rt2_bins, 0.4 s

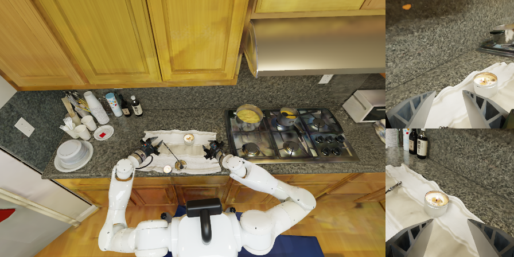R 527 -67 167, 81 43 -40, 55 -80 23, 41. L 570 234 187, 81 -54 -23, -59 -78 -23, 33. Camera -109 32 1116, 63 -2 -78, -6 -100 -2

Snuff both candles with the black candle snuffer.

0 128 128 128 128 128 128 124 120 123 117 165 118 87 176
